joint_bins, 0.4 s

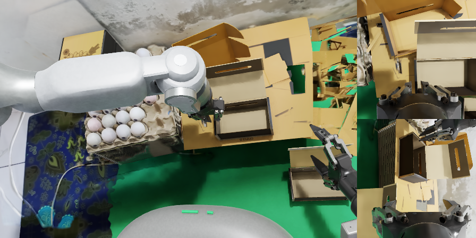R joints -35 6 -58 112 -18 -7 29, 366 -257 268, 75 47 -47, 51 6 86, 96. L joints 163 73 -104 -85 -162 9 -68, 433 -18 232, 4 1 -100, 11 -99 0, 18. Camera 161 -203 1006, 32 33 -89, 10 -94 -32

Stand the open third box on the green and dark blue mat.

128 128 128 128 128 128 128 255 133 129 131 133 133 128 135 19
